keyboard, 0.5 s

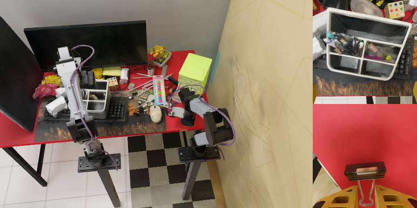R 168 1237 755, 0 99 16, 28 -15 95, 12. L -352 961 803, -3 89 46, 99 -2 11, 93. Camera 1265, 0 82 58, 100 0 0

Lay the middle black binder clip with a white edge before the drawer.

R> f6 s1 z13
